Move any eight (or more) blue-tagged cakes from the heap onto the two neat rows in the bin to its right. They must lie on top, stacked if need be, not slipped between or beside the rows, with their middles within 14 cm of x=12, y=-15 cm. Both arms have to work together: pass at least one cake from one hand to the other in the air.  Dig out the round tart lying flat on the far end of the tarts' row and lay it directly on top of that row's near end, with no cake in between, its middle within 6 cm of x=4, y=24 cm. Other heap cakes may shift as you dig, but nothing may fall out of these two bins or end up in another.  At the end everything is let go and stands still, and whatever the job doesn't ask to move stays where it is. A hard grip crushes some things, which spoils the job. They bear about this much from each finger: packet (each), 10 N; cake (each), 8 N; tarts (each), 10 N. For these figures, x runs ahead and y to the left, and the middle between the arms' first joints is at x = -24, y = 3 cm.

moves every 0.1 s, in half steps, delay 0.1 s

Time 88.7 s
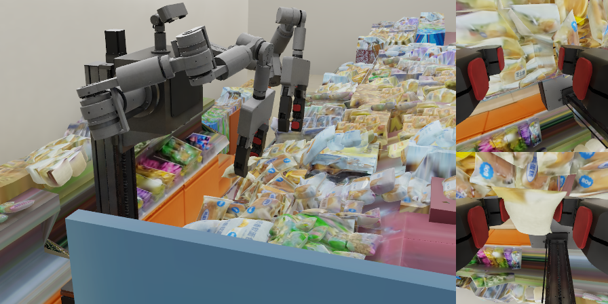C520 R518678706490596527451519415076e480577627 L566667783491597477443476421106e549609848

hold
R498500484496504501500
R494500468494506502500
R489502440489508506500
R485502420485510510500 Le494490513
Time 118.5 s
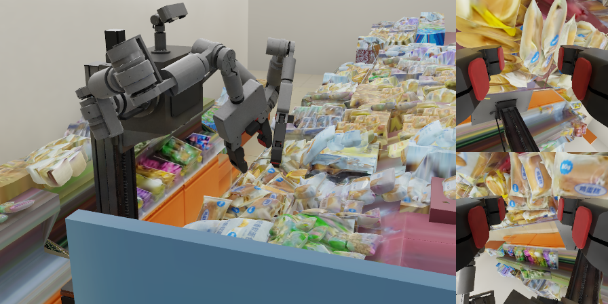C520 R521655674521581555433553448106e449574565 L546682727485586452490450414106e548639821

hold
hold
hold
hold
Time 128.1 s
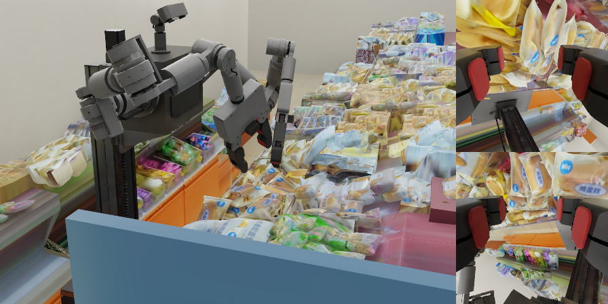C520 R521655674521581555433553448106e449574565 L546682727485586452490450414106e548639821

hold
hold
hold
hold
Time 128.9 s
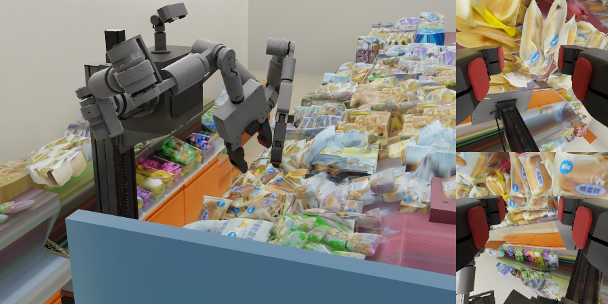C520 R521655674521581555433553448106e449574565 L546682727485586452490450414106e548639821

hold
hold
hold
hold
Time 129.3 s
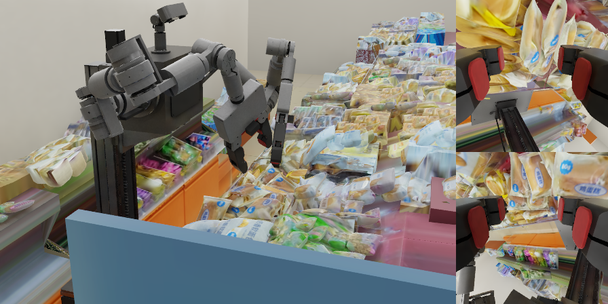C520 R521655674521581555433553448106e449574565 L546682727485586452490450414106e548639821

hold
hold
hold
hold
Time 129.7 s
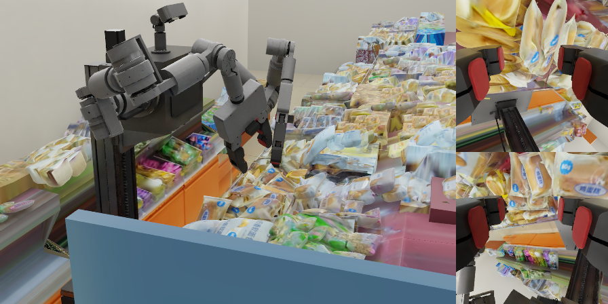C520 R521655674521581555433553448105e449574565 L546682727485586452490450414106e548639821

hold
hold
hold
hold
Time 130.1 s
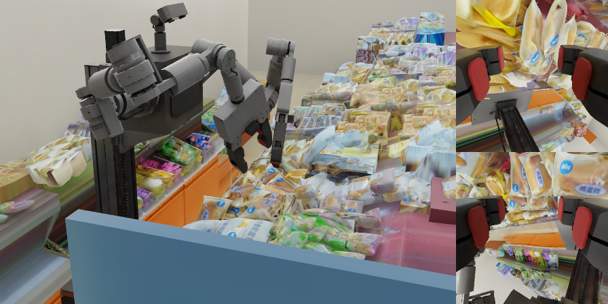C520 R521655674521581555433553448105e449574565 L546682727485586452490450414106e548639821

hold
hold
hold
hold
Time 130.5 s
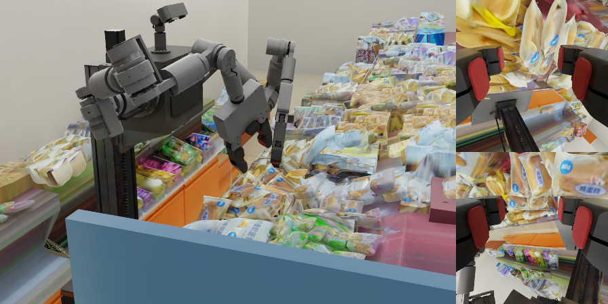C520 R521655674521581555433553448104e449574565 L546682727485586452490450414106e548639821

hold
hold
hold
hold
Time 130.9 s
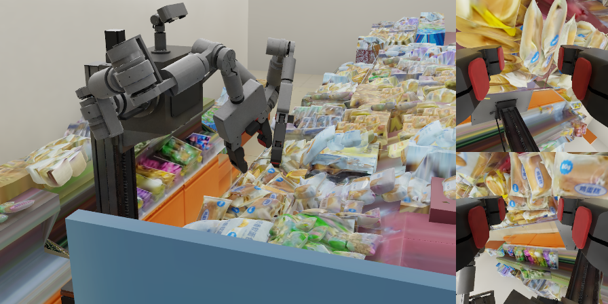C520 R521655674521581555433553448103e449574565 L546682727485586452490450414106e548639821

hold
hold
hold
hold
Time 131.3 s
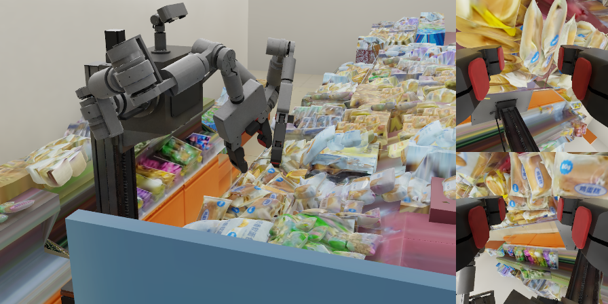C520 R521655674521581555433553448104e449574565 L546682727485586452490450414106e548639821

hold
hold
hold
hold
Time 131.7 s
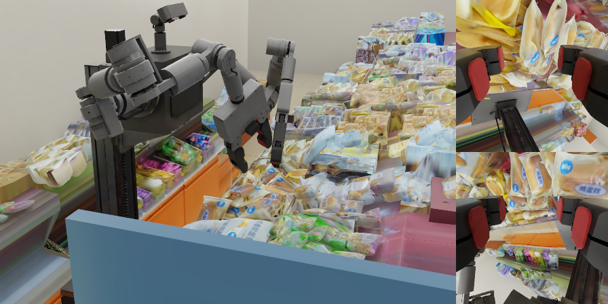C520 R521655674521581555433553448105e449574565 L546682727485586452490450414106e548639821

hold
hold
hold
hold
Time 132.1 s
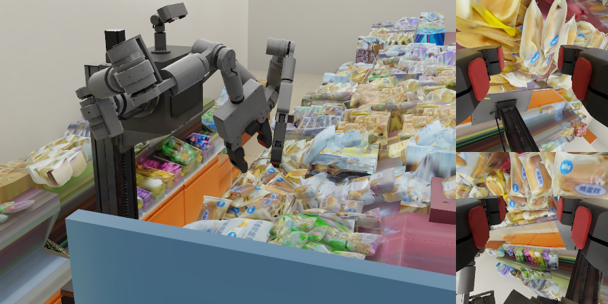C520 R521655674521581555433553448106e449574565 L546682727485586452490450414106e548639821

hold
hold
hold
hold
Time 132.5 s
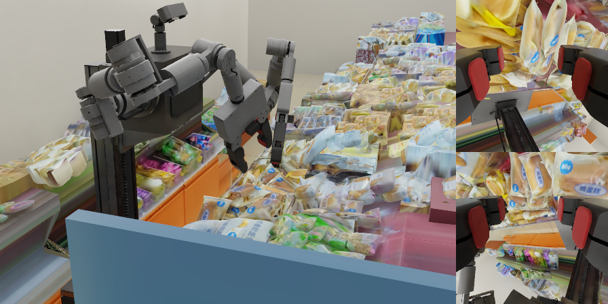C520 R521655674521581555433553448106e449574565 L546682727485586452490450414106e548639821

hold
hold
hold
hold
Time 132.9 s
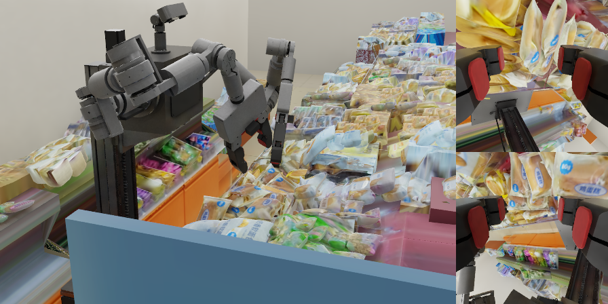C520 R521655674521581555433553448106e449574565 L546682727485586452490450414106e548640822

L497506499497498503460
L495512498494496507460
L493516498494496507506
L493518498496496506508
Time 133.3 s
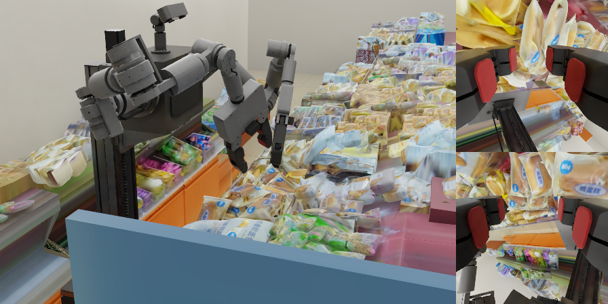C520 R521655674521581555433553448105e449574565 L545685727483584449494447415071e545643824

L494518496494496507500
L494518496494496507500
L494516496496496506509
L495516493496496506500
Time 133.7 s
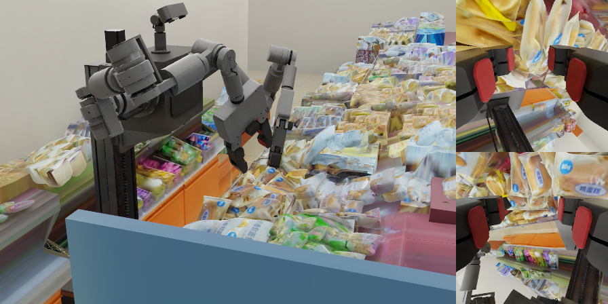C520 R521655674521581555433553448104e449574565 L544688726480581445499444417068e542648826

L497516491
L497514491500500500507
L496512489
L495512487
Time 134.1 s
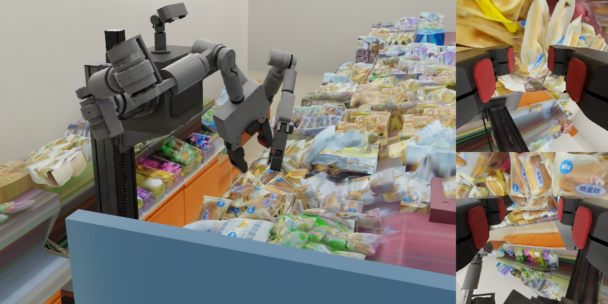C520 R521655674521581555433553448104e449574565 L544691725481581444501443418065e540650827

L496510489500500500506
L497510492500500500507
L499508492
L499508492
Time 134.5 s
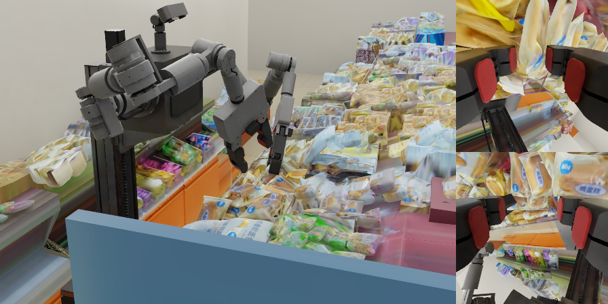C520 R521655674521581555433553448104e449574565 L543693723481581444501443418061e539651826

L497508492500500500508e498500507
L497508492e500500506
L498504494498500501470
L500500500500500500474
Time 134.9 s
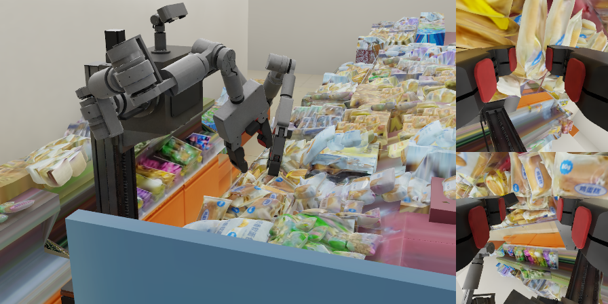C520 R521655674521581555433553448106e449574565 L542694720480580444499442418041e539652825

hold
hold
L500500500500500500506
L500502500500500500508
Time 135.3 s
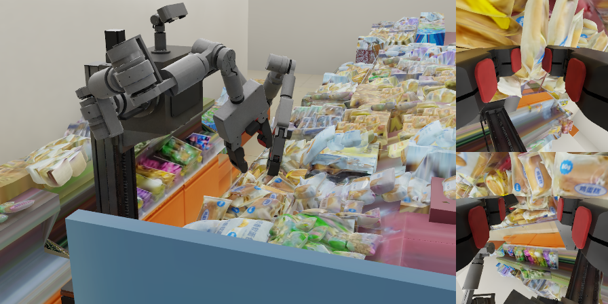C520 R521655674521581555433553448106e449574565 L542694720480580443500442418036e539652825

hold
L500500500500500500507
L500500500500500500505
L500500500500500500505
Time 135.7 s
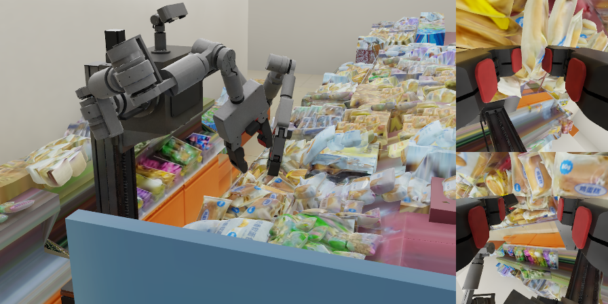C520 R521655674521581555433553448106e449574565 L542694720480580443500442418035e539652825

hold
hold
L500500500500500500505
L500500500500500500505
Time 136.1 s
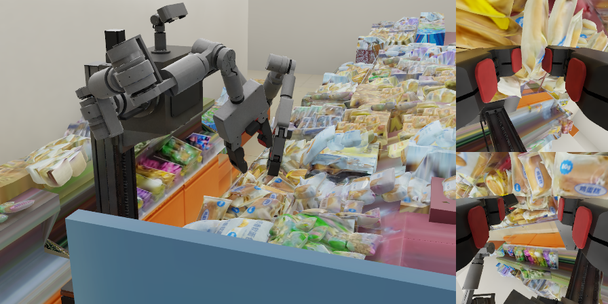C520 R521655674521581555433553448106e449574565 L542694720480580443500442418035e539652825

L500500500500500500505
L500500500500500500505
L500500500500500500505
L500500500500500500505
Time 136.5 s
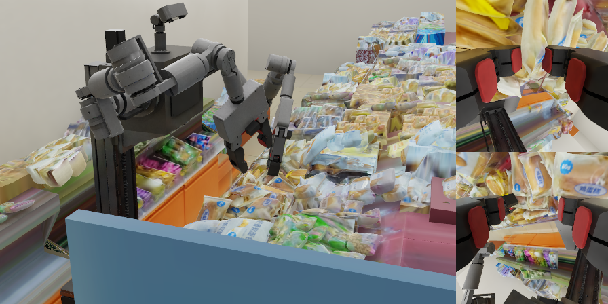C520 R521655674521581555433553448105e449574565 L542694720480580443500442418035e539652825

hold
hold
hold
hold
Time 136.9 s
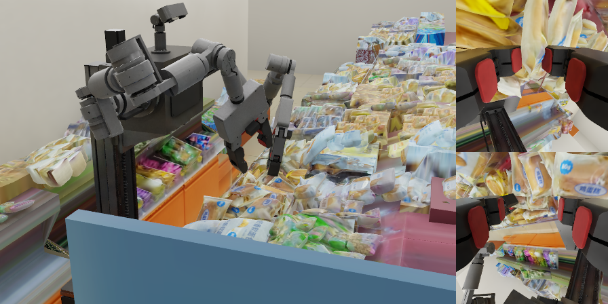C520 R521655674521581555433553448104e449574565 L542694720480580443500442418035e539652825

hold
hold
hold
hold
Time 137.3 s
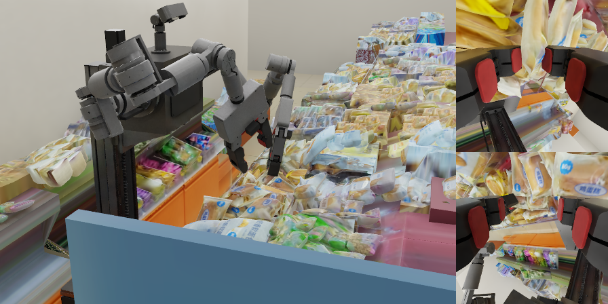C520 R521655674521581555433553448103e449574565 L542694720480580443500442418035e539652825

hold
hold
hold
hold
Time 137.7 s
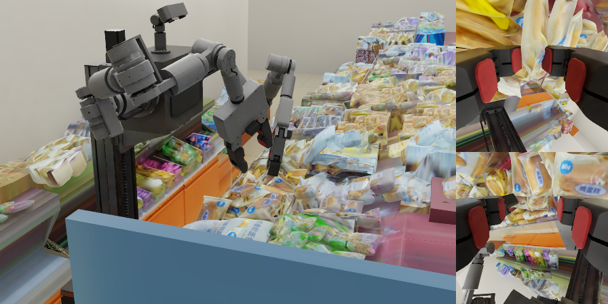C520 R521655674521581555433553448104e449574565 L542694720480580443500442418035e539652825

hold
hold
hold
hold
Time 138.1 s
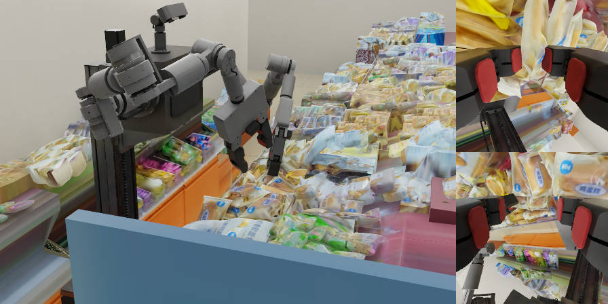C520 R521655674521581555433553448104e449574565 L542694720480580443500442418035e539652825

hold
hold
hold
hold
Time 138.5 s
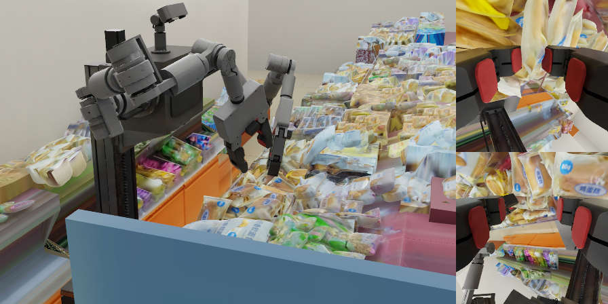C520 R521655674521581555433553448106e449574565 L542694720480580443500442418035e539652825

hold
hold
hold
hold
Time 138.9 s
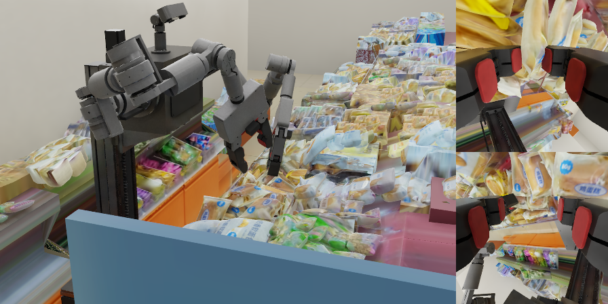C520 R521655674521581555433553448106e449574565 L542694720480580443500442418035e539652825

hold
hold
hold
hold
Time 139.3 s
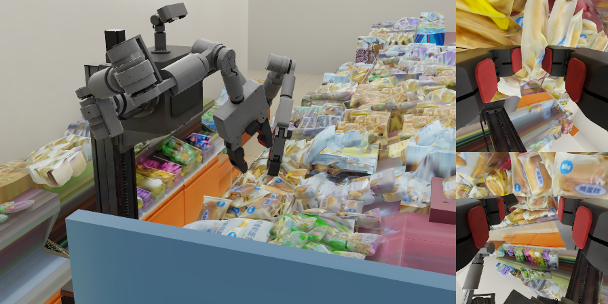C520 R521655674521581555433553448106e449574565 L542694720480580443500442418035e539652825

hold
hold
hold
hold
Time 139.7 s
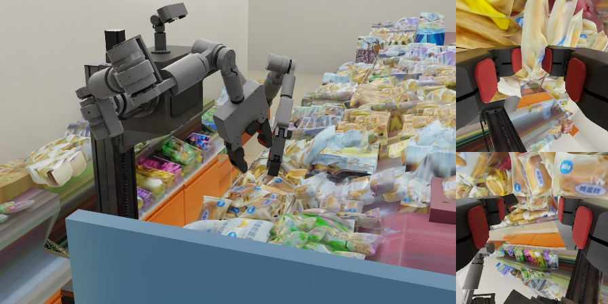C520 R521655674521581555433553448105e449574565 L542694720480580443500442418035e539652825

hold
hold
hold
hold
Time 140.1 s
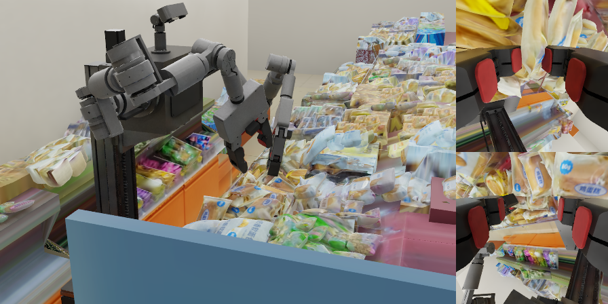C520 R521655674521581555433553448105e449574565 L542694720480580443500442418035e539652826

L496492508
L493484515
L488476524499504503500
L484470532498510505500
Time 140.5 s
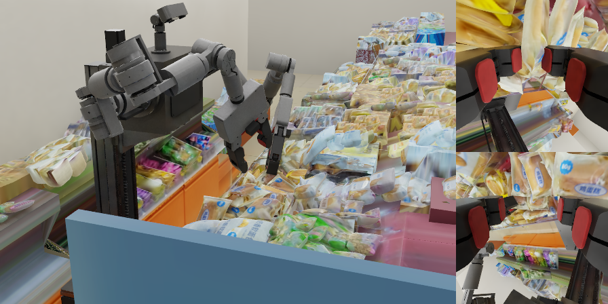C520 R521655674521581555433553448104e449574565 L540692723478580444500443418035e540650828

L482464537496514506500
L482460537496516506500
R506500515504502500500 L481452524494518502500
R510502528506502500500 L482444509490518497500
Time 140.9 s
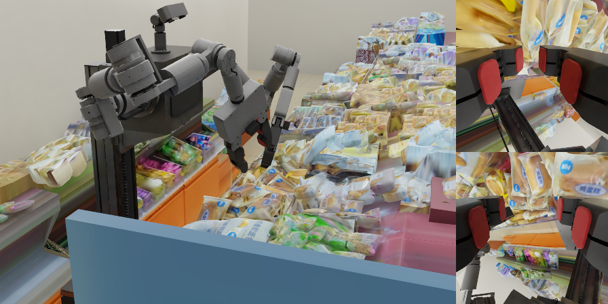C520 R522655675521581555433553448105e449575565 L537685730470578445494440420039e542646831

R520504548512504498500 L486438490489518493500
R526504565516508498500 L489434476488518490507
R529504572518508497500 L487444464489512487506
R527506573518508497500 L483454453491508488500
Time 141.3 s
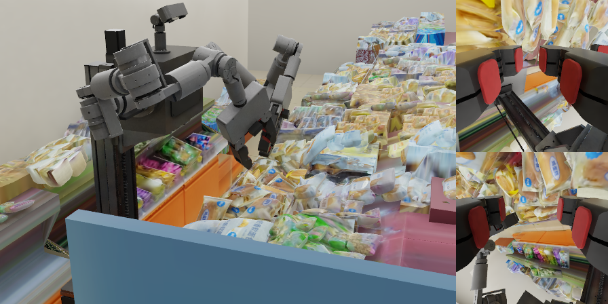C520 R527655688525573563431560458106e452578567 L534670727468575442480435427035e546640827

R524514566515506499500 L486470456495504491500
R523522557510504498500 L487482464497502492508
R517524541 L493490481
R510524528 L498498494
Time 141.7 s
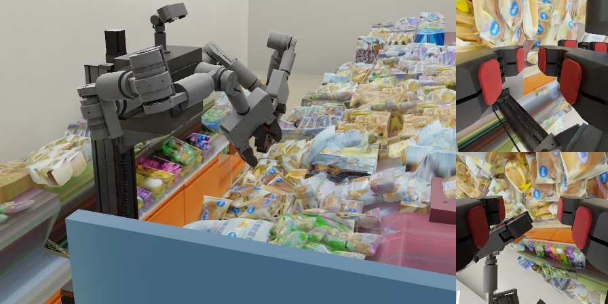C520 R532659700528568568431563465106e457581569 L531666719470575441474434429020e548637823

R506512515 L502500499499500498510e502494510
R502504506 Le502494510
hold
L499500498500500500512
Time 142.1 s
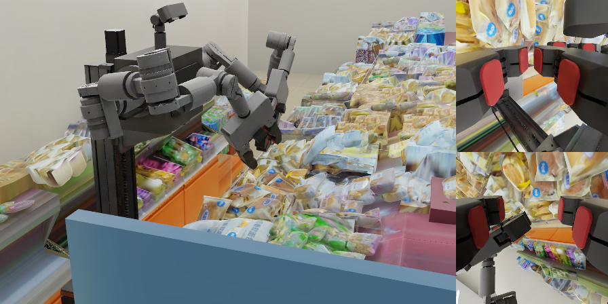C520 R532661702527568568431563465106e459582571 L532665719471575440474434430030e549637823

L500500500
hold
L500500500500500500510
L500500500500500500508
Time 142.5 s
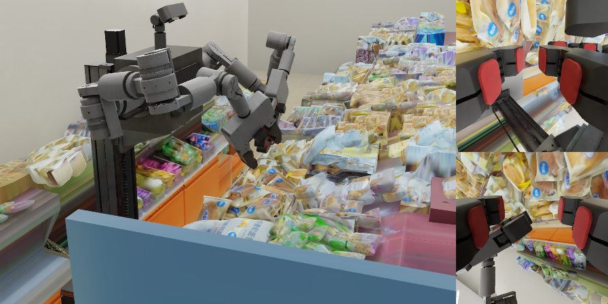C520 R532661702528568568431563465104e459582571 L532666719471575440474434429039e549637823

hold
L500500500500500500511
L498500501500500500510
hold
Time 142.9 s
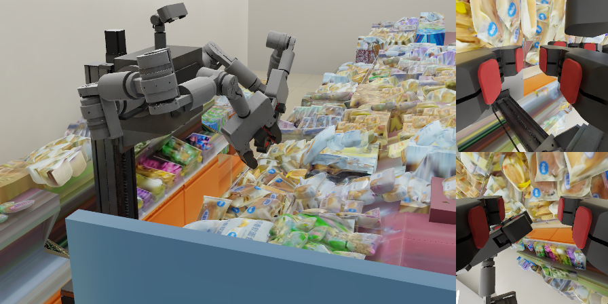C520 R532661702528568568431563465103e459582571 L532666719471575440474434430026e549637823

L500500500500500500507
L500500500500500500514
hold
L500500500500500500505
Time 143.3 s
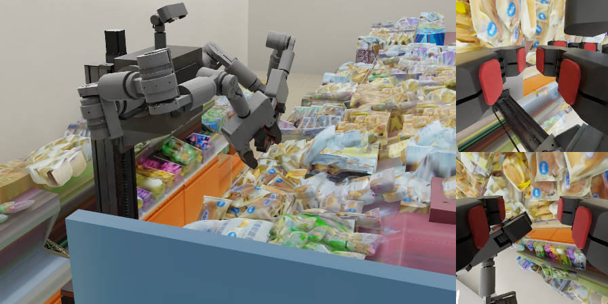C520 R532661702528568568431563465104e459582571 L531665719471575440474434430026e549637823

L500500500500500500510
hold
L500500500500500500506
L500500500500500500510
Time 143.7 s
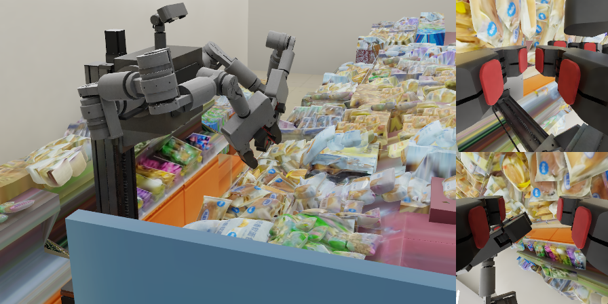C520 R532661702528568568431563465105e459582571 L531665719471575440474434430033e549637823

hold
L500500500500500500505
L500500500500500500514
hold
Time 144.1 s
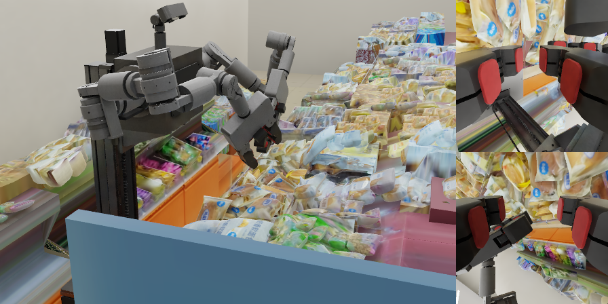C520 R532661702528568568431563465106e459582571 L531665719471575440474434430037e549637823

hold
L500500500500500500512
hold
hold
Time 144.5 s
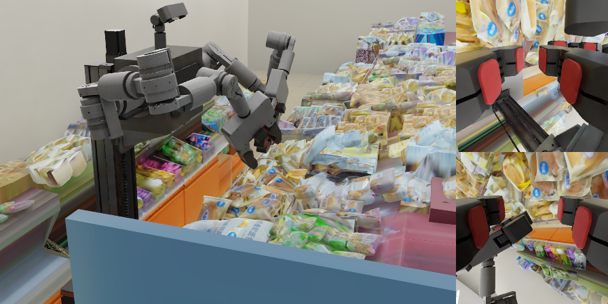C520 R532661702528568568431563465106e459582571 L531665719471575440474434430018e549637823

L500500500500500500512
hold
hold
L500500500500500500514
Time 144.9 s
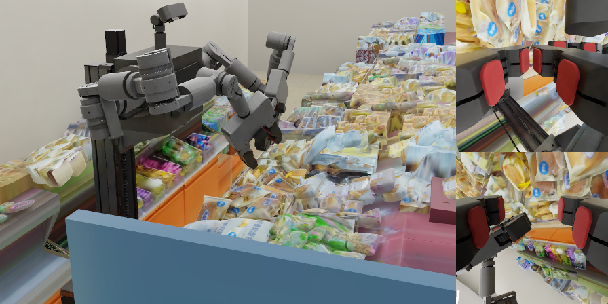C520 R532661702528568568431563465106e459582571 L531666719471575440474434430040e549637823

hold
hold
L500500500500500500512
hold
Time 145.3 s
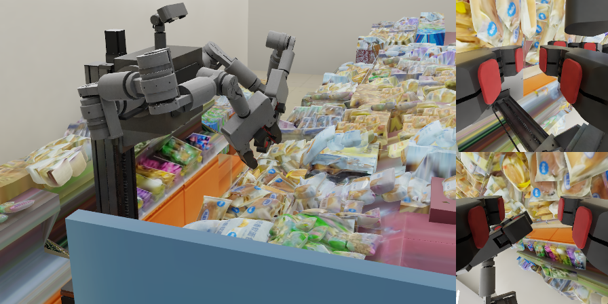C520 R532661702528568568431563465105e459582571 L531666719471575440474434430038e549637823

hold
L500500500500500500512
hold
hold
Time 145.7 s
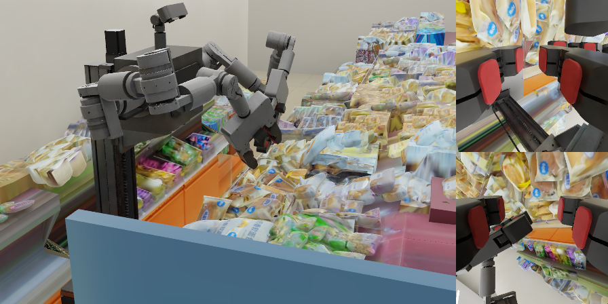C520 R532661702528568568431563465103e459582571 L531666719471575440474434430020e549637823

L500500500500500500510
hold
hold
L500500500500500500512
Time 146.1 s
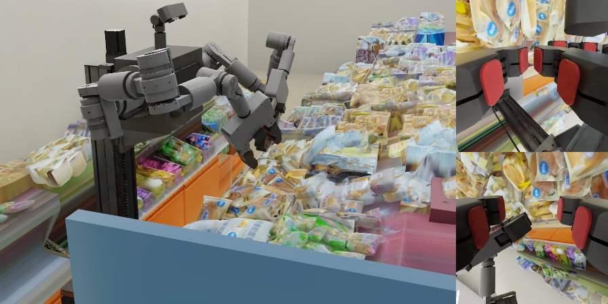C520 R532661702528568568431563465104e459582571 L531666719471575440474434430036e549637823

L499500498500500500505
hold
L500500500500500500508
L500500500500500500513
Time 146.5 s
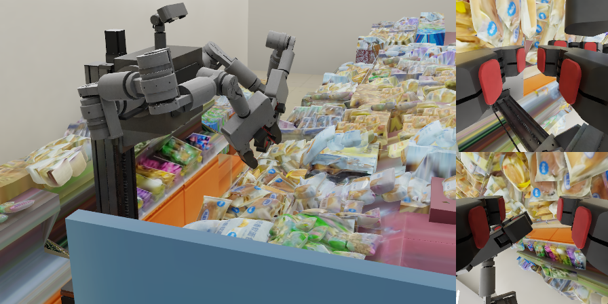C520 R532661702528568568431563465106e459582571 L531666719471575441474434430040e549637823

hold
L500500500500500500505
L500500500500500500510
hold
